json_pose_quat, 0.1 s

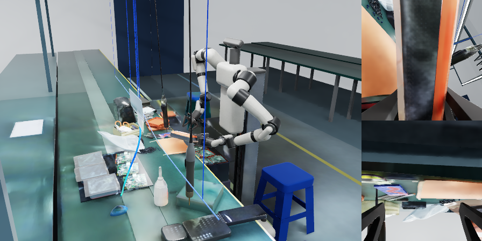R 184 -250 58, 67 6 -74, -9 100 0, 88. L 220 -54 65, 71 -70 9, -31 -20 93, 36. Camera 917 1635 848, -32 -88 -34, -94 34 0
{"right": {"position": [0.184, -0.250, 0.058], "rotation": [0.358, -0.043, 0.933, 0.017], "gripper": 0.088}, "left": {"position": [0.220, -0.054, 0.065], "rotation": [0.616, 0.661, 0.142, 0.405], "gripper": 0.036}}

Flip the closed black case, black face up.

{"right": {"rotation": [0.358, -0.044, 0.933, 0.017], "gripper": 0.090}, "left": {"position": [0.233, -0.058, 0.080], "rotation": [0.596, 0.647, 0.009, 0.475], "gripper": 0.000}}
